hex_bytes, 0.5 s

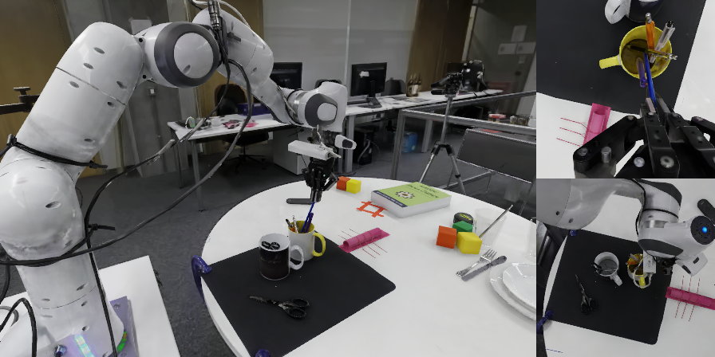R 138 406 852, -15 98 -12, -70 -2 72, 7. Camera 576, -1 37 93, 100 3 0

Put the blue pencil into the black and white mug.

97784142C86666D7D5FFB
